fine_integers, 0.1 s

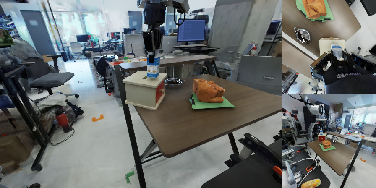R 653 254 190, -3 2 -100, -73 68 4, 37. Camera 244 441 268, 85 -27 -45, -32 -95 -4
65350,25379,19005,12458,-28617,-476,3670

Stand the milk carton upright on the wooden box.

66443,25548,18198,12257,-28928,8,6649
